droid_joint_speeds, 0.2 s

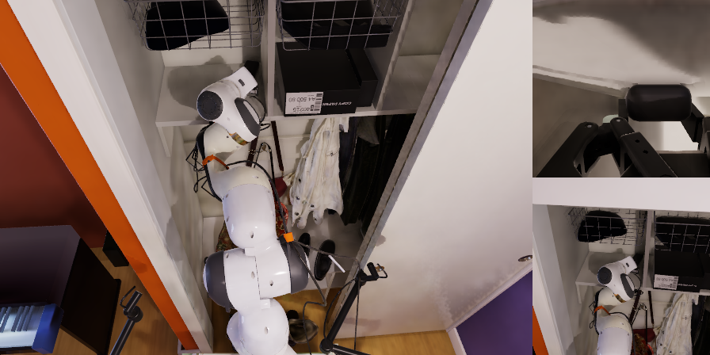R joints -50 -2 55 -95 -35 151 43, 740 50 1013, 87 -20 -46, 23 97 0, 52. Camera -241 8 1720, 64 -2 -77, -3 -100 0

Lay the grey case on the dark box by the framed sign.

[0.04, -0.36, -0.16, -0.12, 0.63, 0.00, -0.40, 0.86]
